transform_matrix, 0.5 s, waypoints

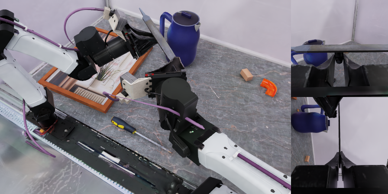R 225 -70 301, 82 57 0, -1 0 100, 4. L 321 43 277, 74 -59 32, -63 -78 1, 19. Camera -205 -227 716, 54 31 -78, 50 -87 0
right matrix: -0.573 -0.007 0.820 0.225 0.820 0.003 0.573 -0.070 -0.006 1.000 0.004 0.301; gripper: 0.004
left matrix: -0.242 -0.629 0.738 0.321 0.205 -0.777 -0.595 0.043 0.948 0.008 0.317 0.277; gripper: 0.019

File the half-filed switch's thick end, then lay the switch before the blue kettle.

right matrix: -0.577 -0.007 0.817 0.225 0.817 0.002 0.577 -0.069 -0.005 1.000 0.005 0.301; gripper: 0.000
left matrix: -0.227 -0.632 0.741 0.320 0.193 -0.775 -0.602 0.045 0.955 0.006 0.298 0.288; gripper: 0.000
